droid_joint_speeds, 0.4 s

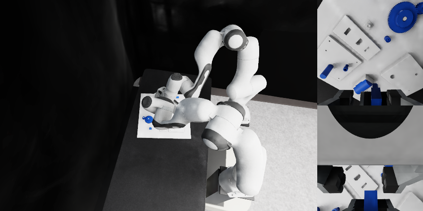R joints -58 29 60 -144 -42 167 27, 485 -127 133, 20 27 -94, 82 -57 0, 12. L joints -15 28 -15 -112 -28 132 -19, 496 -99 151, -26 -37 -89, 82 -58 0, 37. Camera 400 562 1298, 10 -52 -85, -98 -18 0

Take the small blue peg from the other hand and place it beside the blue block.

[0.00, 0.00, 0.00, 0.00, 0.00, 0.00, 0.00, 1.00, 0.00, 0.00, 0.00, 0.01, 0.00, -0.02, -0.01, 0.52]
